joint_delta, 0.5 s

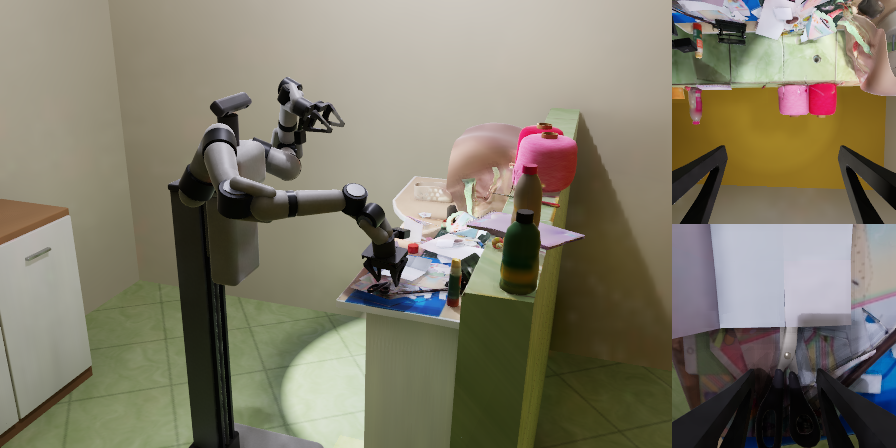R joints -59 45 -52 -99 6 48 -70, 507 -156 33, 5 26 -97, 98 -22 -1, 50. L joints 24 76 127 -140 35 -59 -91, 241 193 347, 91 -7 -41, 8 100 1, 89. Camera 893 -1667 754, -31 89 -34, 94 33 0

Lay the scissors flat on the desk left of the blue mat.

R502500496499499494501501 L500500500500500500500501
